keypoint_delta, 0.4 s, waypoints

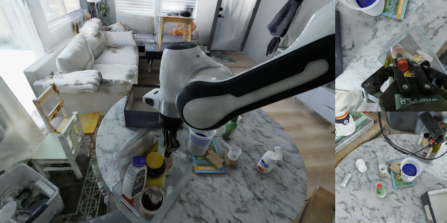R 35 442 368, 0 100 0, 23 0 -97, 28. Camera 607, 5 61 79, 100 -8 0

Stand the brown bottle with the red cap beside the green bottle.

R509462497507500473494500528
